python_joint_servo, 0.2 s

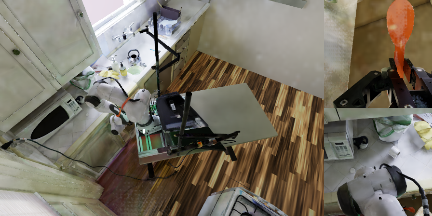R joints -29 73 1 -124 -104 122 51, 142 -276 -248, -37 -74 -57, -66 64 -41, 19. Camera -42 619 1294, -10 -52 -85, -98 19 0
arm.servo_j([-0.501, 1.273, 0.019, -2.161, -1.809, 2.124, 0.884])
arm.gripper.move(0.019)

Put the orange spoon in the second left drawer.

arm.servo_j([-0.520, 1.356, -0.004, -2.085, -1.889, 2.157, 0.944])
arm.gripper.move(0.000)
